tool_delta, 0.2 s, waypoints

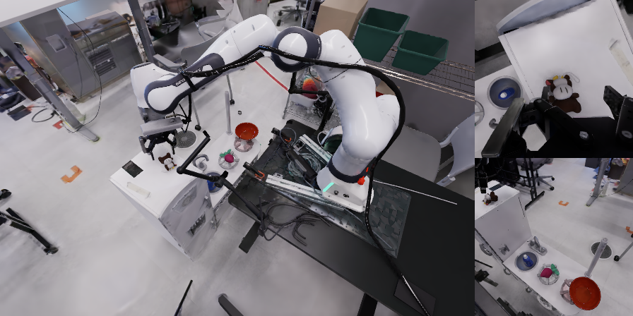R -299 716 523, 2 93 -37, -86 -17 -49, 77. Camera 1172, 0 81 58, 100 0 0

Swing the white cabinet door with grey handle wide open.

R528520515502511508459
